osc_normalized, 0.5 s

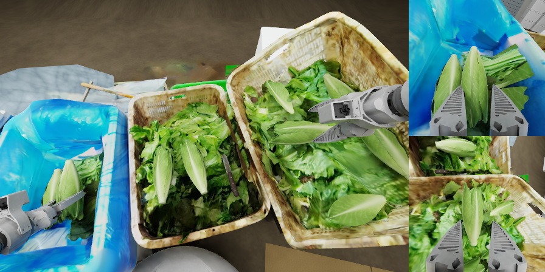R 628 -441 591, 45 3 -89, 89 5 46, 84. L 491 400 344, 64 -5 -77, 18 -96 21, 80. Camera 295 -89 1046, 55 -2 -84, -2 -100 1

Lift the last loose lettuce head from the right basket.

[0.069, 0.002, -0.260, -0.006, 0.104, -0.015, -0.30, 0.005, 0.003, 0.174, 0.000, 0.000, 0.000, -0.33]
